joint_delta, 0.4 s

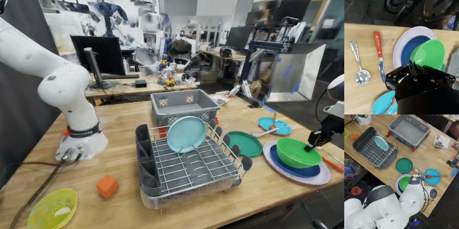R joints -44 31 16 -133 23 150 -49, 424 -162 65, -1 37 -93, 5 93 37, 4. Camera 170 565 528, 81 -24 -54, -27 -96 2

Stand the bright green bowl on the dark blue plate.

R502498497498499502496497
